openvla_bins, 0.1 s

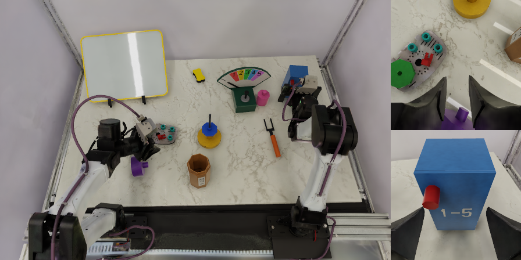R 409 -170 1102, 14 -84 53, 99 10 -9, 86. L -143 54 946, 73 -19 66, 56 72 -41, 29. Camera 963, -3 -50 -87

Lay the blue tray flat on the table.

129 124 131 128 128 128 255 128 128 128 128 128 128 87
